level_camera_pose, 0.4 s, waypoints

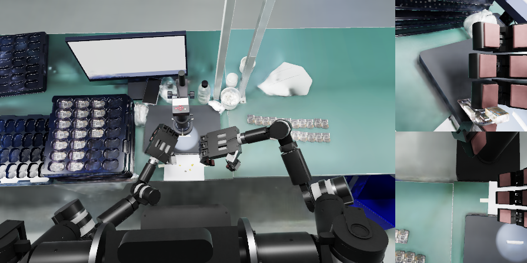R 126 1249 313, -27 54 -79, -47 65 60, 71, tips -29 89 164, -14 164 189, -20 188 165, -18 207 137. L -144 1430 465, 67 70 25, 31 4 -95, 0, tips -14 -101 156, -23 -89 112, -30 -107 89, -29 -126 65. Camera 1466, 1 94 34, 100 -1 0
R532812328473554421453565560071t500500500i500500500m500500500r500500500 L464857366567570525531504405000t500500500i500500500m500500500r500500500

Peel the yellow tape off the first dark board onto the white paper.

Rt499500499 L464858367567570525531504405000t499500500m501501499r501500499
